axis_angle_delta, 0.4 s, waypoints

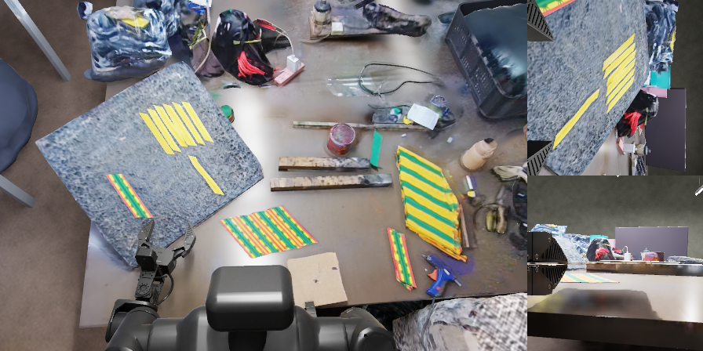R 108 -173 60, 99 9 -6, -6 -3 -100, 2. L 373 242 138, 95 -12 -28, -13 -99 0, 108. Camera -18 -29 1301, 41 -1 -91, -3 -100 0

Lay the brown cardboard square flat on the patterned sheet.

right position: 13.2 8.9 3.5; rotation: -0.14 0.60 0.79 22.8; gripper: 0.1
